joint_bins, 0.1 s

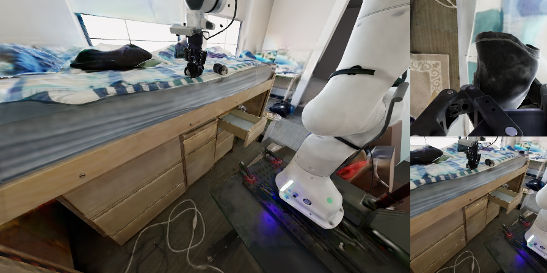R joints -17 12 31 -95 -6 108 88, 621 118 -15, 5 1 -100, 96 26 5, 55. Camera -48 488 111, 66 -46 -59, -54 -84 4

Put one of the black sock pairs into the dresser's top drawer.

128 128 128 129 128 127 128 42
